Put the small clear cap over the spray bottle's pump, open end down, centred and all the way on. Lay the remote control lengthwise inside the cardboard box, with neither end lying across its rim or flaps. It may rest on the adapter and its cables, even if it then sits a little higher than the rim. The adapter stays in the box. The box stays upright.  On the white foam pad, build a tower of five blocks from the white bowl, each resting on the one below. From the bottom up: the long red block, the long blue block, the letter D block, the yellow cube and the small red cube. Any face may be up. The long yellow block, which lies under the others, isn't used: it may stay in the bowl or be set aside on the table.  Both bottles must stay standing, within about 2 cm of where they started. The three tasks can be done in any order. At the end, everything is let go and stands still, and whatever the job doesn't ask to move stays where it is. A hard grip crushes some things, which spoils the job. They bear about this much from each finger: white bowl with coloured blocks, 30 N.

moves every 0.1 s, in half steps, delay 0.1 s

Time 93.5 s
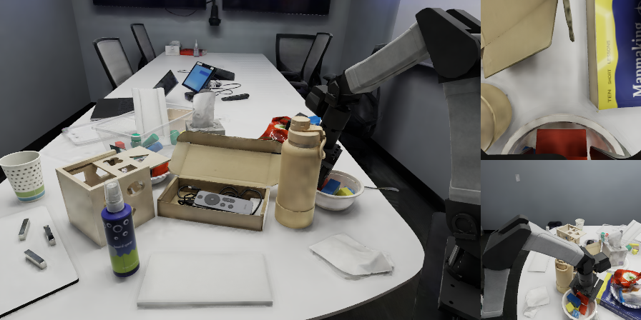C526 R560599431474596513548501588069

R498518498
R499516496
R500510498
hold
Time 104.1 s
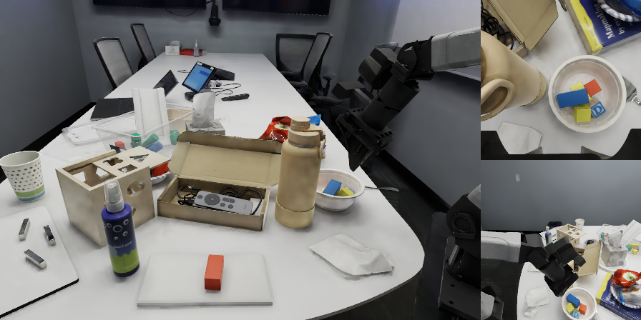C526 R571576409465589528574509567047

R523542559487492504500
R510532536495490505500
R498510522503492507500
R492494521507494507500
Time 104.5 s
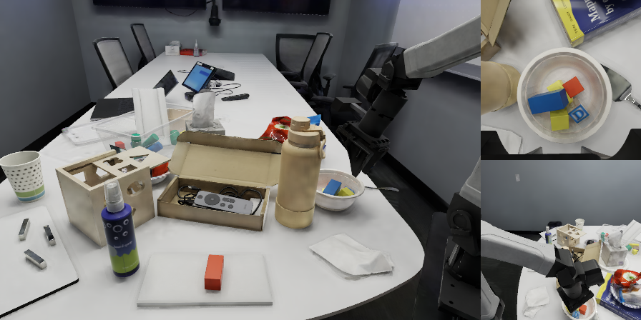C526 R577585417467593516575516564047

R491490519509494508500
R493488519509496508500
R493488519509496508500
R493488519509498508500
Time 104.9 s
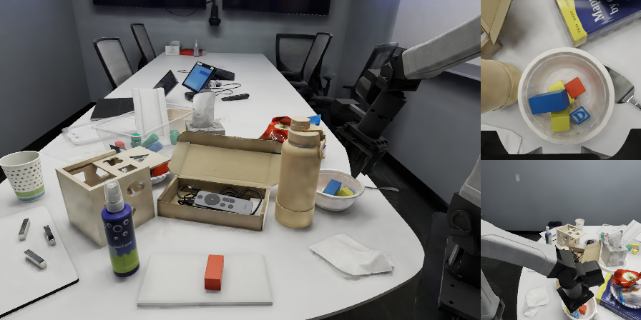C526 R577585417466593515574516566047

R495488517509498506500
R496490513507500505500
R498492510
R499494504
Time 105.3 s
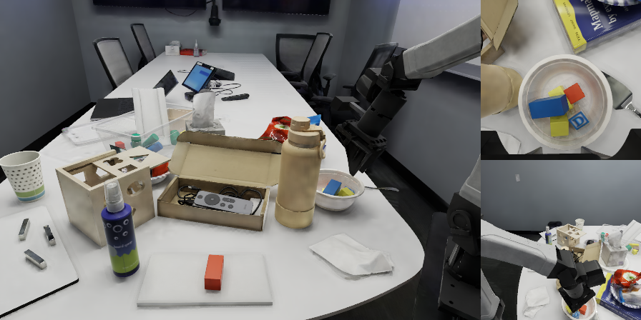C526 R576585418463591518573516567047

R500494502
R500496500
R500496498
hold
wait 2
